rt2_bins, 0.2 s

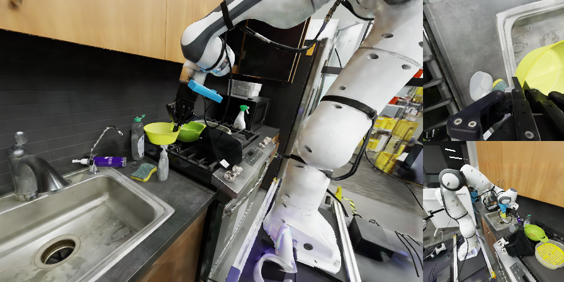R 449 28 394, 6 28 -96, 29 91 29, 4. Camera 64 504 607, 41 -83 -37, -86 -49 14

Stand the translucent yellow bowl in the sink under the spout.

0 131 144 113 128 128 137 255
